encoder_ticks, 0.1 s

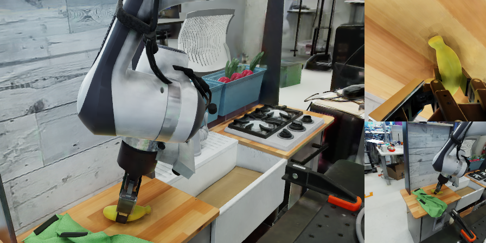R joints -11 66 11 -96 25 172 -75, 647 -13 18, 20 19 -96, -69 72 0, 25. Camera 177 315 445, 63 -68 -38, -73 -68 0
1919,2804,2174,958,2331,4003,1197,25

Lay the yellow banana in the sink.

1935,2796,2158,953,2334,3992,1207,0
